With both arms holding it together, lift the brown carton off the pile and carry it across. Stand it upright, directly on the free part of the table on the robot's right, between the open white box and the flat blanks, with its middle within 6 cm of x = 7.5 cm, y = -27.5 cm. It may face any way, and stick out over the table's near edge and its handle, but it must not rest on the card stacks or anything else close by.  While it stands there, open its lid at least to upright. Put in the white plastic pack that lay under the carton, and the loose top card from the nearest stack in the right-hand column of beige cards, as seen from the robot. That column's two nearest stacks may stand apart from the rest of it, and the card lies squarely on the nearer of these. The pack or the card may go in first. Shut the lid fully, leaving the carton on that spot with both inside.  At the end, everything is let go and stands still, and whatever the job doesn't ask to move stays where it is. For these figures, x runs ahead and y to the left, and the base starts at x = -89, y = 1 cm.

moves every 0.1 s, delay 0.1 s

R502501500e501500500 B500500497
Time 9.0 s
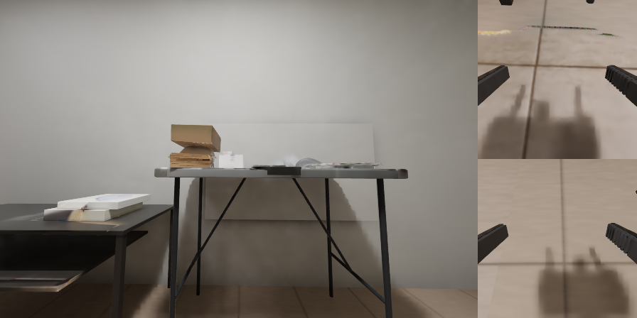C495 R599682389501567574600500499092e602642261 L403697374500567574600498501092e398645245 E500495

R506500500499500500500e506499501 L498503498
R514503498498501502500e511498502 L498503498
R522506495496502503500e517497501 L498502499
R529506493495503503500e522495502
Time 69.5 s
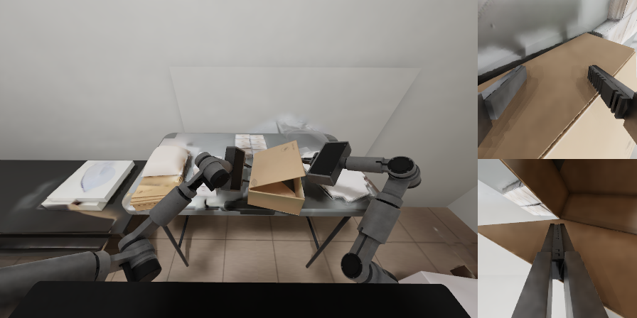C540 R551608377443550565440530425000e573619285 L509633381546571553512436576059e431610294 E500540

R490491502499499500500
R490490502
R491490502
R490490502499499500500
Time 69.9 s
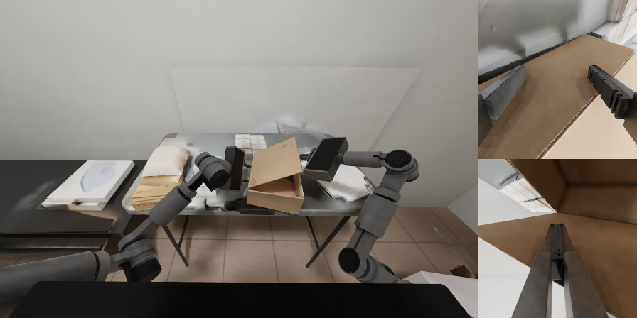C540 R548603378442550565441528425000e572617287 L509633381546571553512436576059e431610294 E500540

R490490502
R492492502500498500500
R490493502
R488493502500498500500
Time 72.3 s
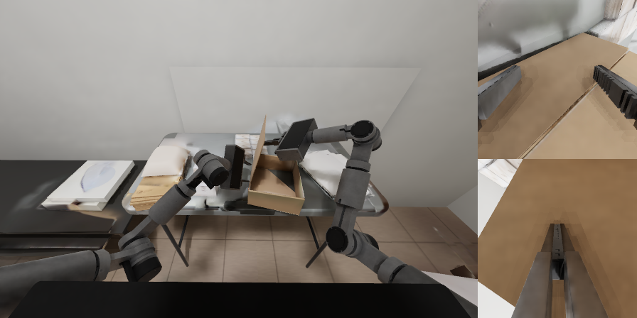C540 R520592383433550554448520417000e562604296 L509630381547571553512435575069e431609294 E500540

R491500501 L496487501
R491500501500499501500 L496487502
R491500501499498501500 L496487502
R494500501 L497490501
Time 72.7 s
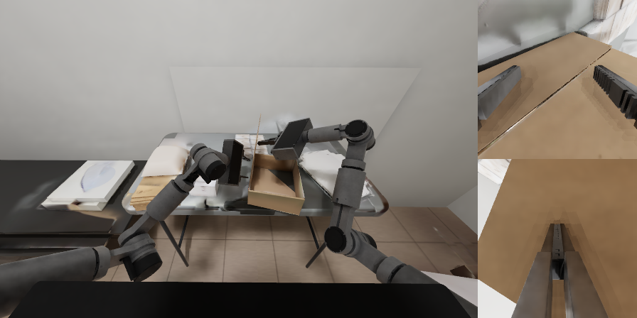C540 R516592384431550553449519416000e561604296 L507624382547571553512435575070e431607296 E500540

R496500501 L496491501500501500522
R495500501 L494489501500501500522
R495501501 L493487502500500500513
R495501500 L493488502
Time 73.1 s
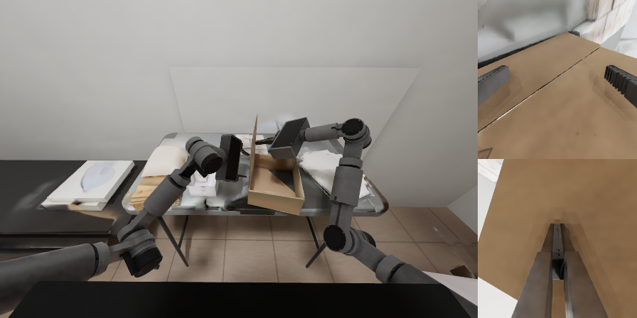C540 R513592384431550552450518415000e560603296 L505618382547571553512435575091e431605298 E500540

R495501500499499500500 L493488502
R495501501e503499502 L493488501
R495500501 L493488501
R495500500 L494489502
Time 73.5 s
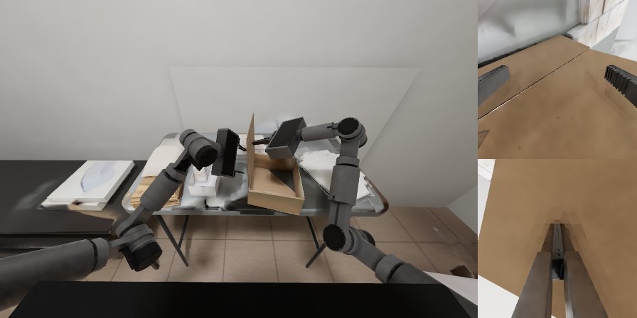C540 R511592384430550551451517415000e560602296 L502614383547571553512435575091e430603300 E500540

R496501500 L492492501500499501500
R496502501 L489494499500497502500
R495501501 L487494499501497502500
R495501500 L487494499501497501500
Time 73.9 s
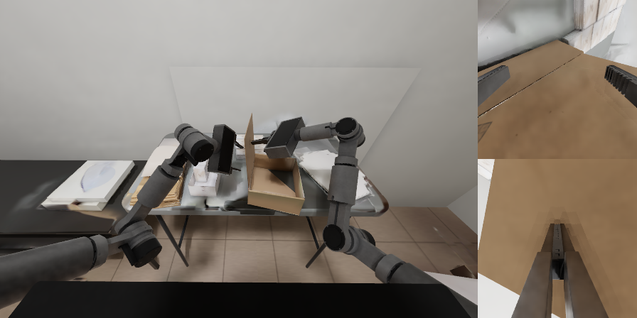C540 R510592385430550551451517415000e560602296 L498611383545571554511436576091e429602301 E500540

R495502500 L487495499500497501500
R495502501 L487495499500497502500
R495501501 L487494499501497502500
R496501500 L490495500
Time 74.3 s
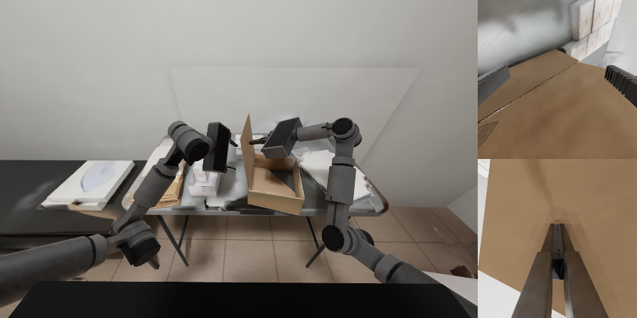C540 R508592385430550551451517415000e559602296 L492608382540572557509435575091e428602302 E500540

R495501501 L489495500500498501500
R494502501500499500500 L488495499500497502500
R493502501 L487494498501497502500
R493502501 L487494499501498501500
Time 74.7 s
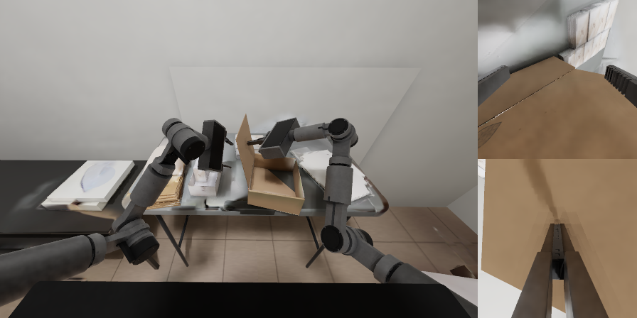C540 R506593386430550550451517415000e558602296 L488606382537572558508435576091e427601302 E500540

R493502501499499500500 L487495499501497501500
R493502500 L487494499500497502500
R493501501 L487494499500497502500
R495502501 L490495499
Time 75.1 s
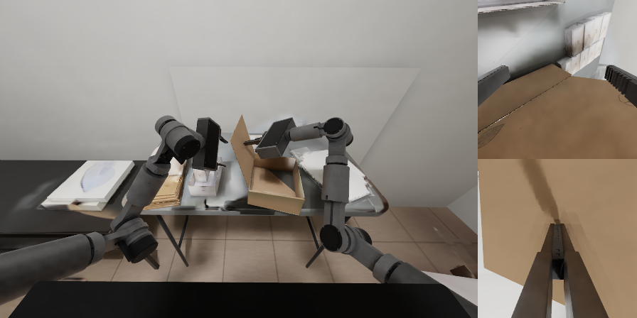C540 R503593386429551549452516414000e557601296 L483603381533573560507434575091e426601303 E500540

R494502501 L489497499501498501500
R492503501500499500500 L487498499501497502500
R492503501 L486498499501497502500
R492503501 L486498499500497502500
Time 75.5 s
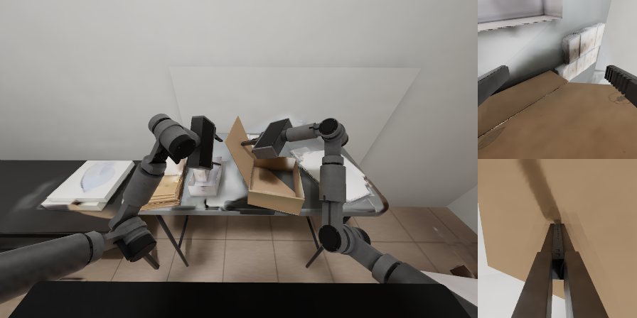C540 R500595386429551549452516414000e556601296 L477601381529572563505433574091e424601303 E500540

R492503500499499500500 L486498499500497502500
R492503500 L486498499501497502500
R493502501 L487498499501497501500
R492503501 L487498499500497501500
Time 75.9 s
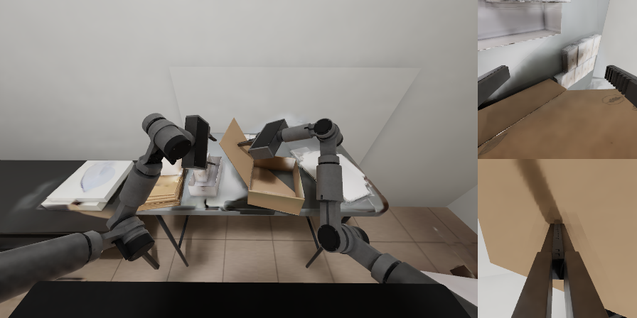C540 R496596387428551548453515413000e555600296 L471600380525572564503433574091e423601304 E500540

R491504501500499500500 L486498499500497502500
R491505501499498501500 L485498499501497502500
R492505501 L485497499501497502500
R492504501499499500500 L486498498500496502500
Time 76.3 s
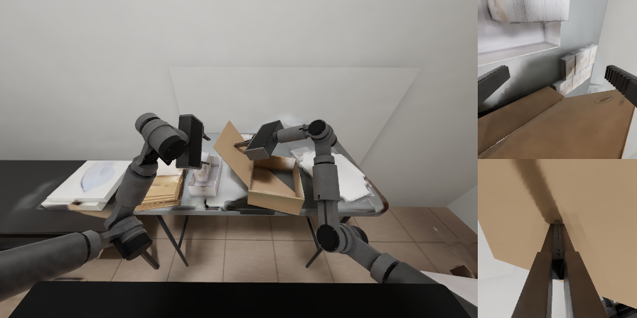C540 R493597387427551546454514412000e555599295 L465599380520573566501433574091e421601304 E500540

R491504501 L486498498500496502500
R492503500500498500500 L487498499501497502500
R492505500 L487498499501498501500
R492505501 L486498499501497501500
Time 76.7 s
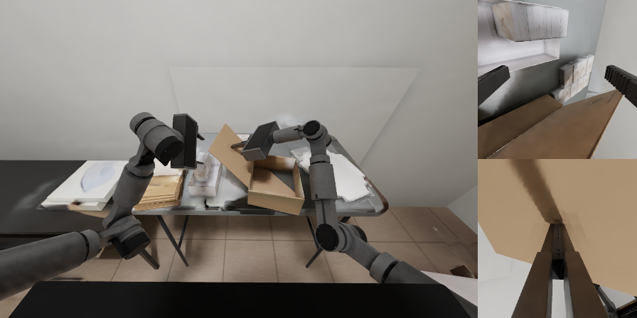C540 R489599387426551544456514411000e554599295 L460598379515572567500432573091e420601305 E500540

R491505501 L486498499500497502500
R491505501 L486498499500497502500
R491506501 L486497499501497502500
R492505501 L486498499501497502500
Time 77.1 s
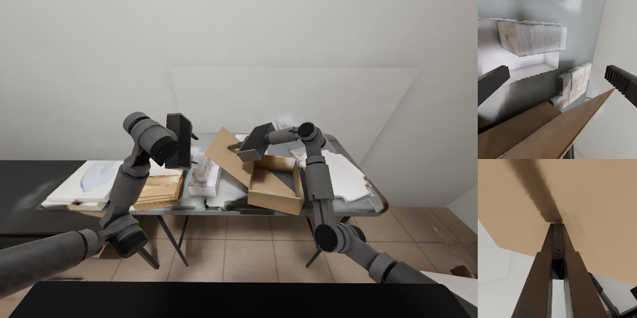C540 R486600388426551544456513411000e553598295 L454598379511573568498432573091e418601305 E500540

R493505501 L488498499500497501500
R495503500 L492499499
R500499500 L493499499501499501500
R503497500 L492499499501498502500
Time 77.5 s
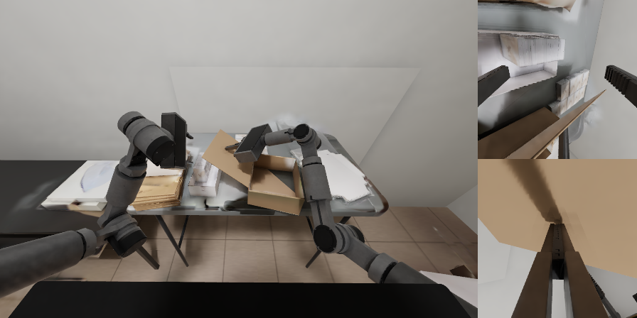C540 R483602388426551544456514411000e552598295 L450597378507572569497431572091e417601305 E500540

R504496500 L491499499
R503497499 L492499499500498501500
R503497499 L493499499
R503497500 L494499500500499501500
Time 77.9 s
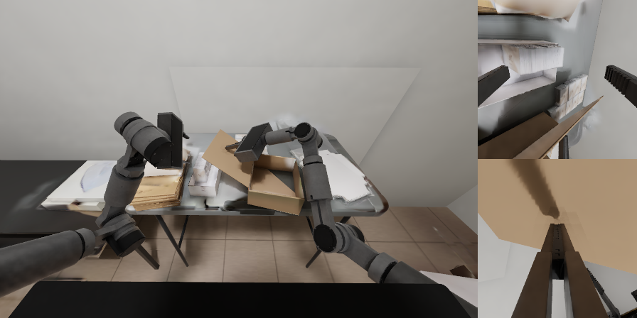C540 R484600388426551544457514411000e552598295 L447596378504572569496431572091e416601305 E500540

R503498500 L494499500
R502498500 L495499500500498500500
R502498500 L495499499
R502498500 L496499499
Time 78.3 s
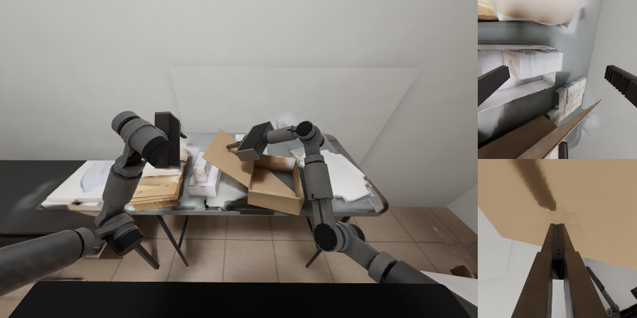C540 R485599388426551544457514411000e552598295 L444596378502572569495431572091e415600306 E500540

R502499500 L496500500501499501500
R502499500 L496500500
R502498500 L496500500
R502498500 L497500500
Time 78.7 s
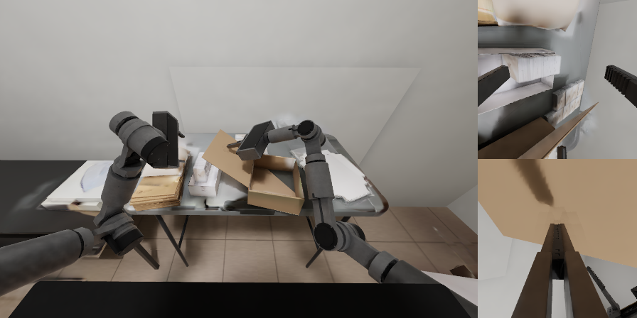C540 R486598388426551544457514411000e553598296 L443595378501571570494430571091e414600306 E500540

R501499499 L496500499500499501500
R501499500 L496499499
R502499500 L496499500
R502498500 L496500500500499501500
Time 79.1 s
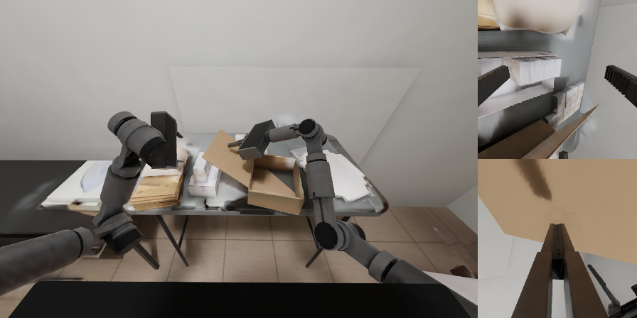C540 R486597388426551544457514411000e553597296 L441595378500571570494430571091e414600306 E500540

R502498500 L496500500
L497500500
hold
hold
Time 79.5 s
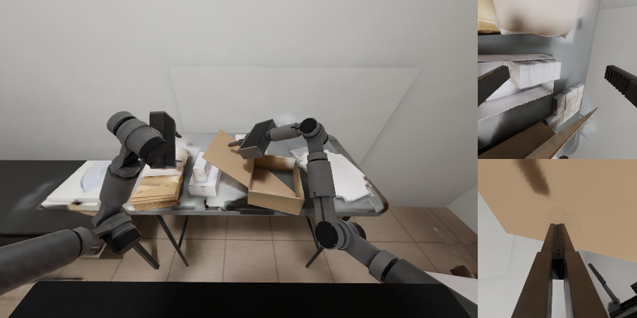C540 R487597388426551544457514411000e554597296 L440595378499571570494430571091e413600306 E500540

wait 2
R508501499e504502502
R529504499500499497500e519506507
R554509496500497494500e538510513
R575514489499495491500e554513515
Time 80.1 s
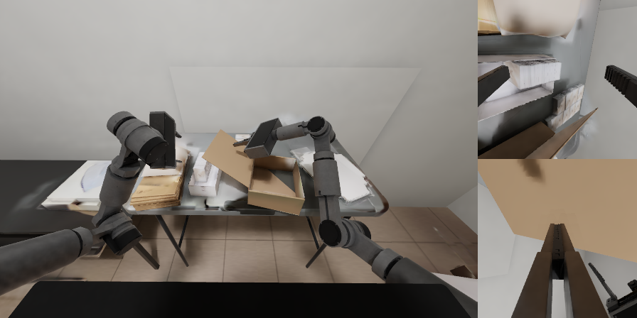C540 R495596387427553543458516410000e560599298 L440595377499571570494430571091e413600306 E500540

R588519478499493488500e566514512
R591522466498491486500e571513507
R588525457497490484500e571509501
R579524454496490485500e564506496
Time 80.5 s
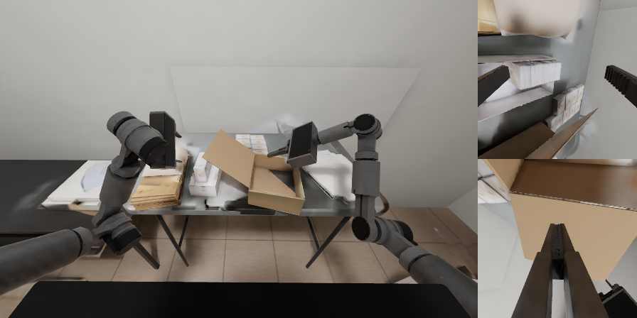C540 R535605373434568532475520405000e588604302 L440595378499571570494430571091e413600306 E500540

R562521459496491487500e550503494
R538514474497495492500e530501495
R515505490498498497500e511500498
R503501498
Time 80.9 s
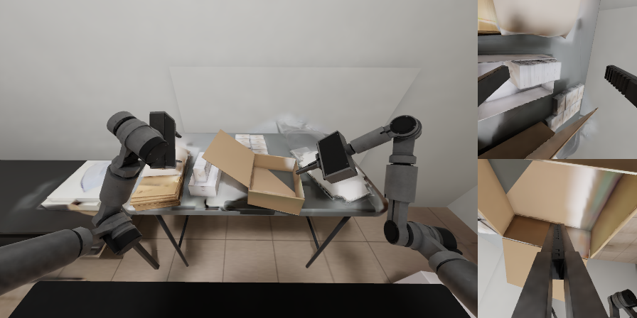C540 R553611362441577524485518403000e604605301 L440595378499571570494430571091e413600306 E500540

hold
hold
hold
L472503499500498500500e486506498
L419504495500495502500e459514492
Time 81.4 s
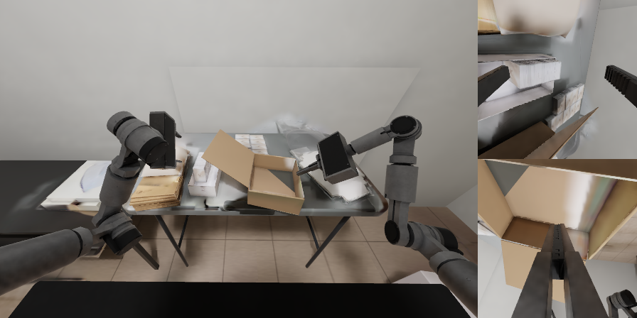C540 R554612361441578523485518403000e604605301 L438595378498571570494430571091e411601306 E500540

L408503491501494503500e453515490
L453501494501496502500e475508494
L491501498
hold
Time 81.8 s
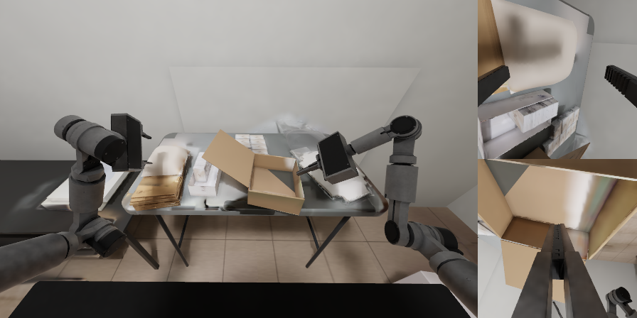C540 R553612362441578523485518403000e604605301 L411595375491570571492429570091e399604303 E500540

hold
hold
L502501502500501500500e499499501
L508501507499503500500e500496503
L517502513497504501500e501490507
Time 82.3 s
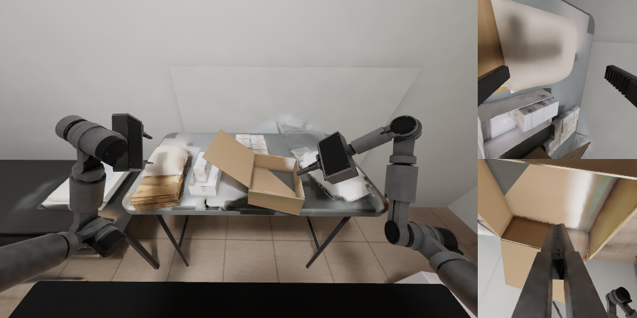C540 R553612361441578523485518403000e604605301 L413596376493571570493429570091e399604304 E500540

L524503518496506502500e501485510
L529505522495507503500e501482512
L532508523494507503500e501478513
L533511523492507502500e501475514
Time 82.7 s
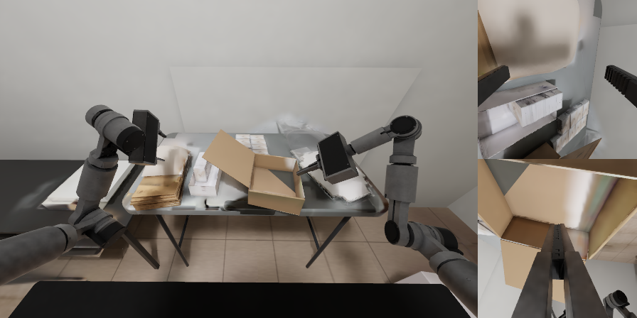C540 R553612361441578523485518403000e604605301 L423598384496575566502434575091e399598308 E500540

L531514522491506501500e501472514
L527515520491505500500e500471513
L522516517491503499500e501470512
L517516515490500499500e502469511
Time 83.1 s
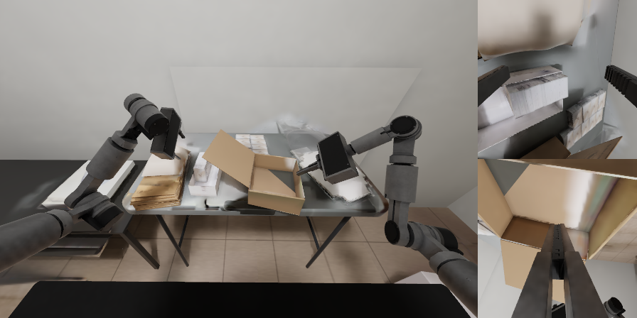C540 R553612361441578523485518403000e604605301 L436605393500584555509445583091e400586313 E500540

L511514514490498498500e502468510
L506511513492496497500e501471508
L502509511493495496500e501475506
L499507509494495496500e501478504
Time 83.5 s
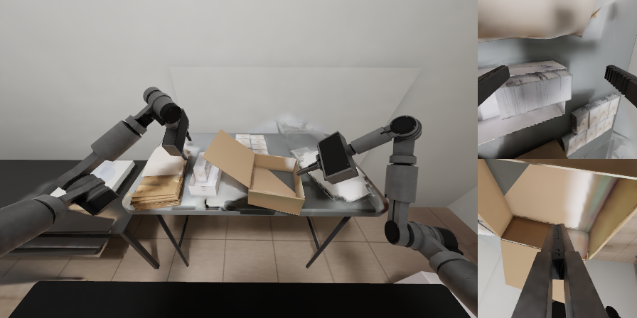C540 R553612361441578523485518403000e604605301 L440612399502591542502458591091e400573317 E500540

L498504507496495497500e500481503
L498502506497496498500e500486502
L498501504498497499500e501492501
Le499498500
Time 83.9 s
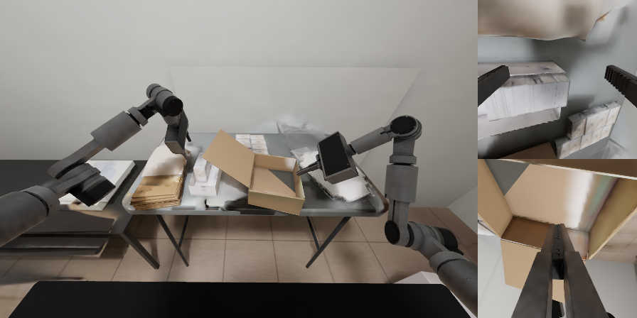C540 R553612361441578523485518403000e604605301 L439613401502593537496463593091e401567318 E500540

hold
hold
hold
hold
R500501500501500500540 L500506500500500500464
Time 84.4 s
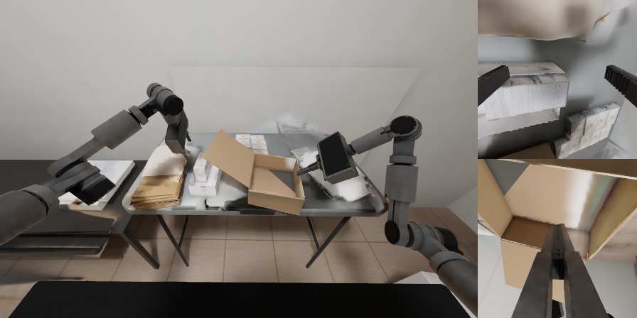C540 R553612361441578523485518403000e604605301 L439613401502593537495463593091e401566318 E500540

R500501500500500500540 L500512500500500500464
R500500500500500500540 L500514500500500500474
R500500500500500500540 L500515500500500500487e502518497
R500501500500500500534 L500515500500500500495e503519497
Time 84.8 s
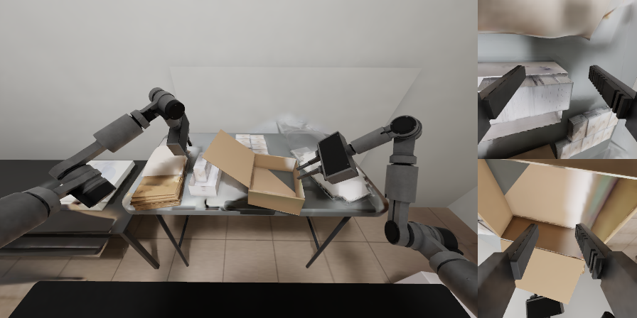C540 R553612361441578523486518403041e604605301 L439617402502593538495463593060e401568318 E500540

R500501500500500500521 L501516499
R500500500500500500507 L500512499
L498512499
L496513500
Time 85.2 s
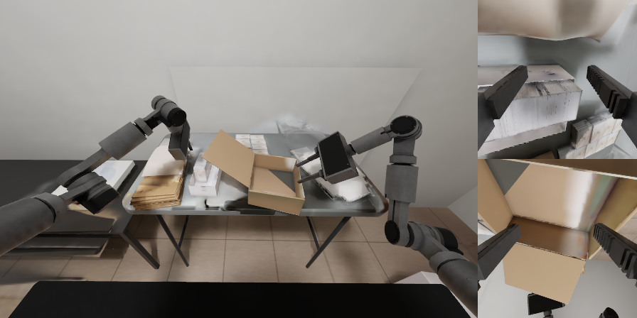C540 R553612361441578523486518403068e604605301 L439623401503593537495463593057e402574317 E500540

Re494502500 L497509500e502513497
Re493502500 L493503499e500511497
L489501499
L486501499
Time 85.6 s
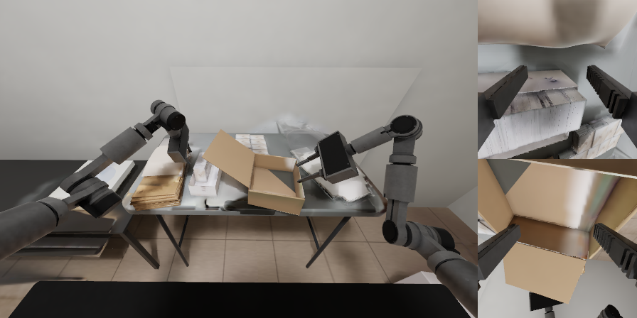C540 R553611362441577523486518403068e603605301 L437625401503593538495462593057e401577316 E500540

L486501499
L485501499
L487501499
L487501499
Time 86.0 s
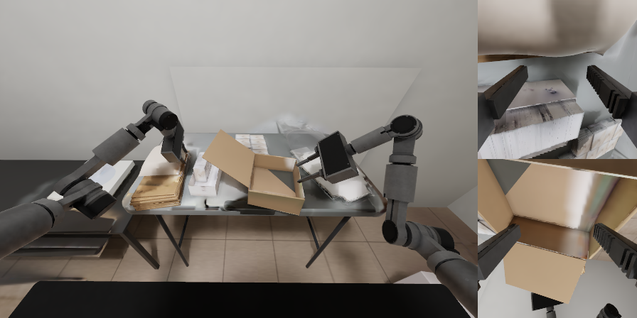C540 R553611362441578523486518403068e602605301 L432625401503592538496462592057e397578316 E500540

L486501499e495508497
L484501499e495509497
L485501499
L485501499
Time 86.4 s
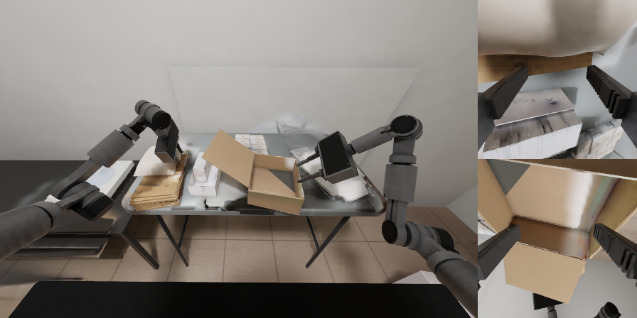C540 R554611362441578523486518403068e602605301 L426625401503592538496462592057e394580315 E500540

L487501499
L496497499
Re494501500 L504493500
Re493501500 L505493500
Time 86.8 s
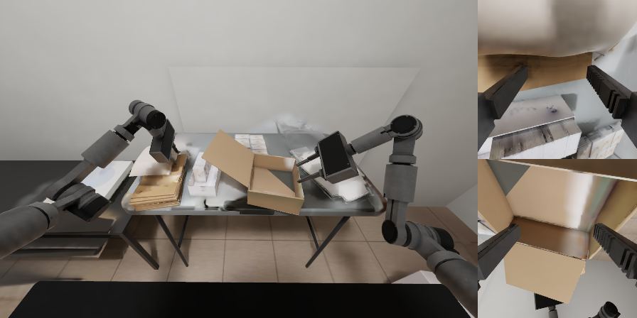C540 R554611362441578523486518403068e602605301 L422625401502593537495463593056e392581314 E500540

L502492499500500500535
L500492498500500500535
L500492499500500500526e504502500
L500493499500500500513e506502500
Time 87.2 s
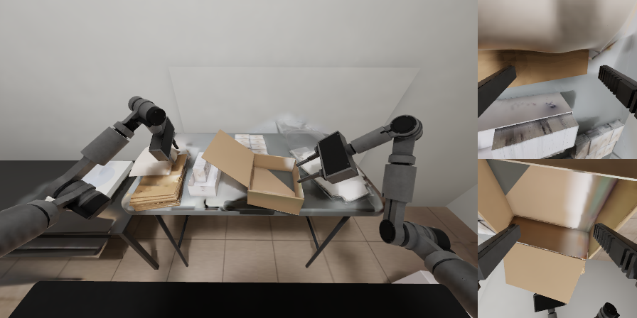C540 R553611362441577523486518403068e601605301 L422622400502593537495463593085e393579315 E500540

L501494498
L500495498
L501495499
L500495499
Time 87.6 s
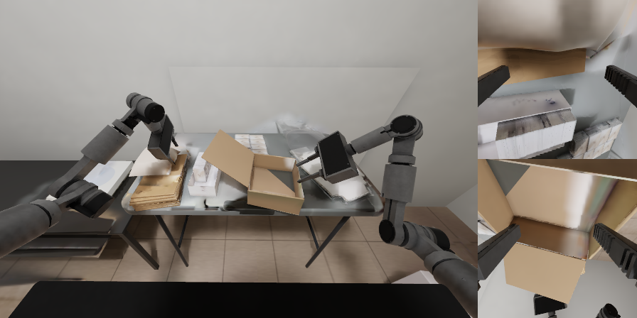C540 R553611362441578523486518403068e601605301 L422619399502593537495463593091e394579315 E500540

L500496499
L500496500
L500497500
L500496499e505503500
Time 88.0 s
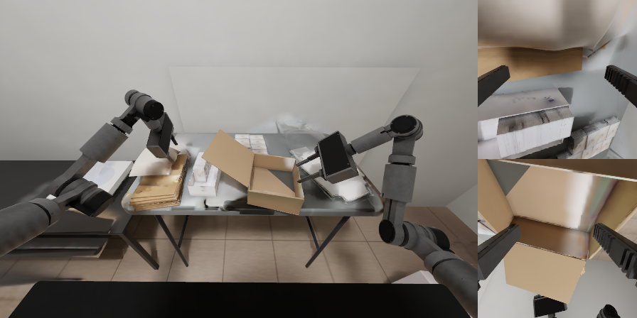C540 R554611362441578523486518403068e601605301 L422617399502593537495463593091e394578315 E500540

L500497499e506504500
L501497499
Re494501500 L500496499
Re494501500 L500496499
